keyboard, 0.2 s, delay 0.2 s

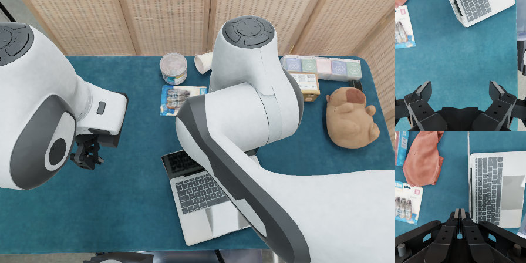R 70 598 253, 0 100 0, 24 0 -97, 1. L -200 540 193, 0 100 4, -13 4 -99, 85. Camera 859, 1 93 37, 100 -1 0

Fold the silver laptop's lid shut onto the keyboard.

R> a6 f6 w3 q1 x1
